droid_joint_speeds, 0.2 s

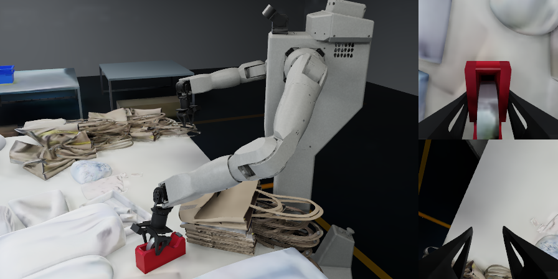R joints -43 -64 54 83 14 41 85, 554 -455 254, -13 10 -99, 59 81 0, 56. L joints 34 60 -65 -80 131 11 -54, 546 482 67, 20 21 -96, 74 -68 0, 61. Torso joints -150. Base. Head 0 52. Camera 212 1724 960, 9 -93 -34, -99 -10 0

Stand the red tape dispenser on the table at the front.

[0.00, 0.00, 0.00, 0.00, 0.00, 0.00, 0.00, 0.38, 0.08, -0.06, -0.03, 0.08, 0.15, 0.32, -0.12, 0.78, 0.000, 0.000, 0.000, 0.00, 0.00, 0.00]
